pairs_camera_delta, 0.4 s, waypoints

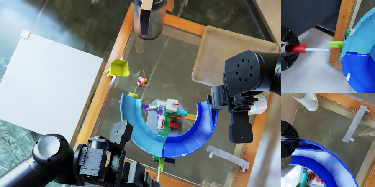R 228 35 915, 2 22 98, -100 8 0, 4. L 36 266 823, 58 53 62, 80 -23 -55, 15. Camera 1086, 0 -19 -98

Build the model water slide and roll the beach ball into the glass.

R: position x=+0 y=+0 z=+0 grip=-4 | L: position x=+5 y=-1 z=+11 rotation rx=+0.0 ry=-0.1 rz=-0.1 grip=-15
